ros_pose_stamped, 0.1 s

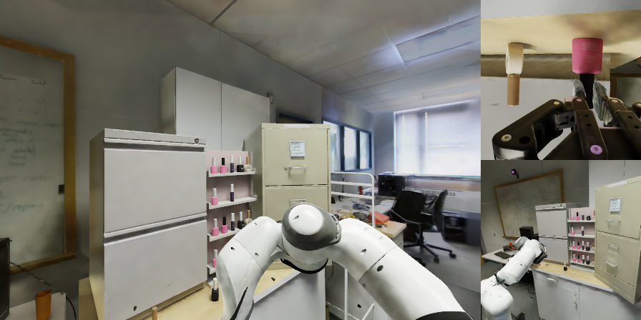R 698 369 59, 93 -19 -31, 20 98 0, 16. Camera 35 452 573, 77 -63 1, -63 -77 -1
pose: {position: {x: 0.6978, y: 0.3695, z: 0.0590}, orientation: {x: 0.084, y: 0.806, z: -0.059, w: 0.584}}
gripper: {position: 0.0163}

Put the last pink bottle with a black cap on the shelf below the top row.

pose: {position: {x: 0.6959, y: 0.3614, z: 0.0816}, orientation: {x: 0.083, y: 0.806, z: -0.061, w: 0.583}}
gripper: {position: 0.0000}
